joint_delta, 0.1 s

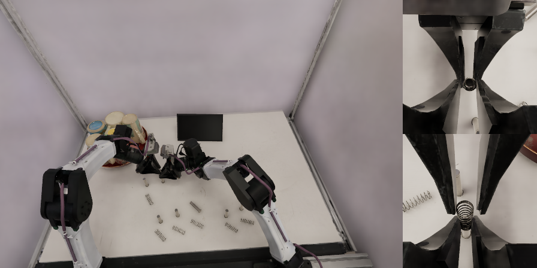R joints 36 131 83 24 -52 -17, 378 124 65, -1 97 -25, 100 0 -2, 14. L joints -8 114 88 -50 55 70, 381 131 104, -3 -83 -56, -100 -1 6, 21. Camera -105 -46 859, 66 -1 -75, -5 -100 -3

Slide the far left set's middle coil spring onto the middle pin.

R500500499507497503486 L499500494500499501501
